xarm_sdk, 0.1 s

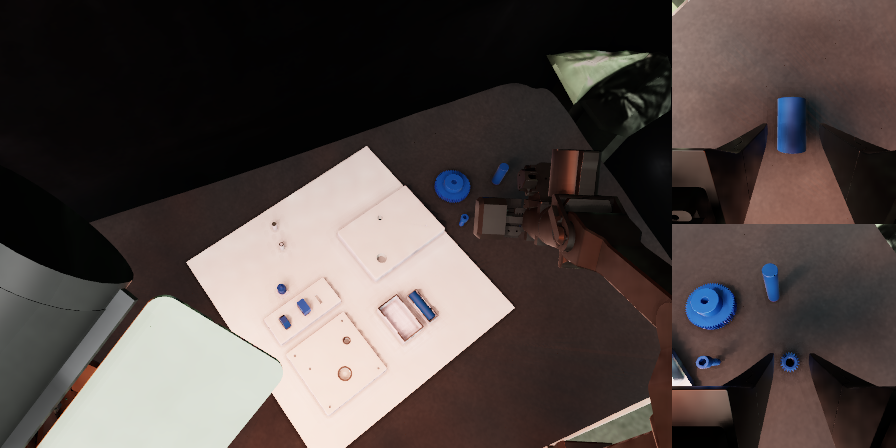R 367 -411 49, 48 -21 -85, -40 -92 0, 32. L 307 330 54, 29 27 -92, 69 -72 1, 47. Camera 151 -6 778, 39 -14 -91, -36 -93 -1
right.set_servo_cartesian([367.2, -411.2, 49.4, -179.9, -31.7, -23.8])
right.set_gripper_position(314)
left.set_servo_cartesian([307.2, 330.5, 53.6, 179.6, -23.5, 44.2])
left.set_gripper_position(469)

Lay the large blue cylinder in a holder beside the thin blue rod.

right.set_servo_cartesian([367.4, -411.0, 49.3, -179.9, -31.7, -23.7])
left.set_servo_cartesian([308.4, 331.1, 43.6, 179.9, -23.4, 43.9])
left.set_gripper_position(472)
